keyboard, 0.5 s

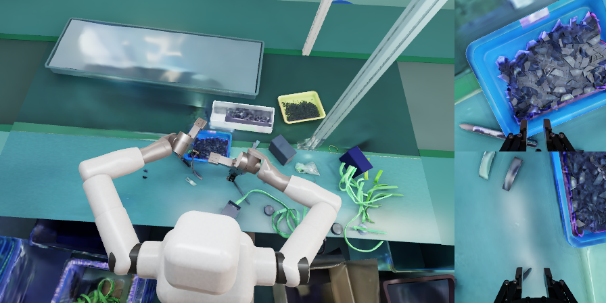R 27 1181 360, -26 96 9, 32 -1 95, 29. L -146 1181 478, 13 96 24, 87 1 -50, 22. Camera 1250, 1 93 38, 100 -1 0

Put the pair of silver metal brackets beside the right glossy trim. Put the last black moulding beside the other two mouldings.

R> d90 f4 w8 e34 x1 L> d64 f3 w28 q26 x1
